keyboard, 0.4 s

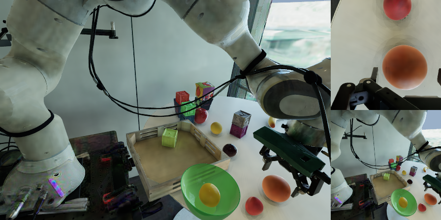R 340 405 317, -2 100 1, -36 -2 93, 88. Camera 466, 1 48 88, 100 -2 0

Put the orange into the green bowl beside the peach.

> f20
